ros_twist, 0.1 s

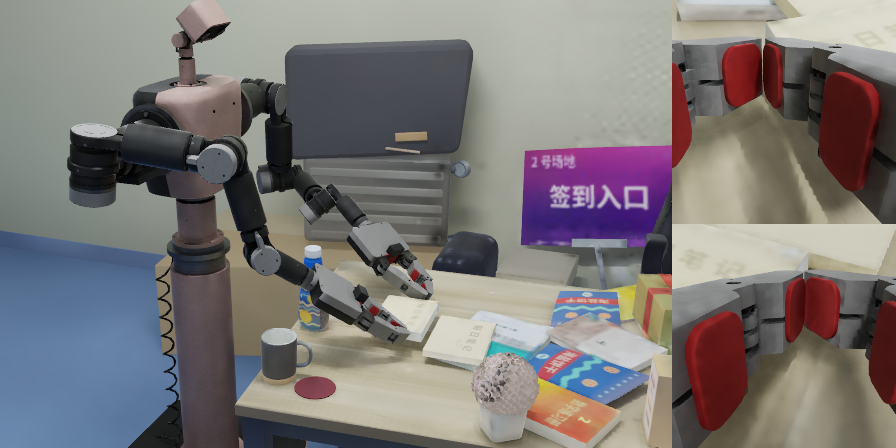R 574 -54 46, 71 42 -57, 45 -89 -9, 12. L 575 143 45, 75 -44 -49, -47 -88 8, 12. Camera 993 -1679 931, -32 88 -34, 94 34 0

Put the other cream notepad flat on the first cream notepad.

right_twist: {linear: {x: 0.055, y: -0.012, z: 0.028}, angular: {x: 0.00, y: 0.00, z: 0.00}}
right_gripper: {position: 0.012}
left_twist: {linear: {x: 0.055, y: -0.013, z: 0.033}, angular: {x: 0.00, y: 0.00, z: 0.00}}
left_gripper: {position: 0.012}
